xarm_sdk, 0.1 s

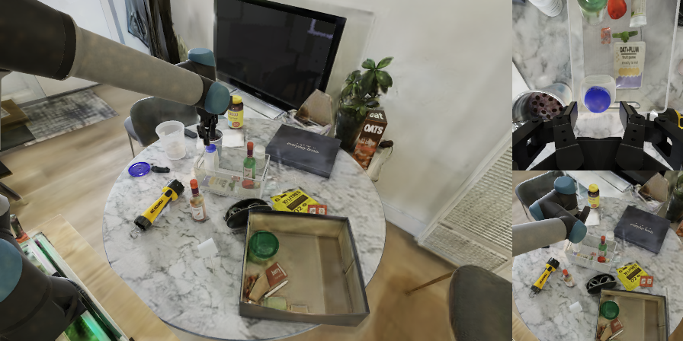R 641 101 184, 0 0 -100, -93 -38 1, 50. Camera 122 -470 729, 60 41 -68, 60 -80 4
arm.set_servo_cartesian([641.2, 101.1, 183.6, 179.7, -0.1, -67.8])
arm.set_gripper_position(499)

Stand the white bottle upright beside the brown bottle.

arm.set_servo_cartesian([642.4, 100.9, 154.0, 179.7, 0.0, -67.7])
arm.set_gripper_position(497)
